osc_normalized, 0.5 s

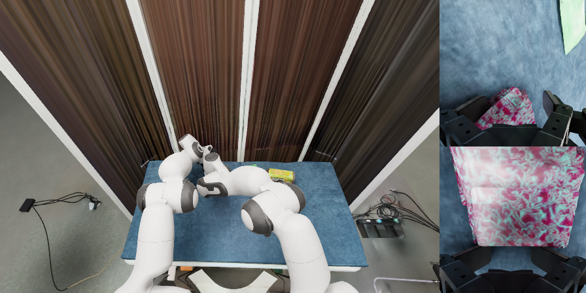R 579 105 -6, -5 -2 -100, 2 -100 2, 54. L 686 80 25, -22 -59 -77, -28 -72 63, 70. Camera -62 28 1162, 65 4 -76, 4 -100 -2

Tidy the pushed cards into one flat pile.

[-0.021, 0.002, 0.086, -0.010, -0.007, -0.004, -0.27, 0.133, 0.002, 0.038, 0.000, 0.000, 0.000, -0.65]
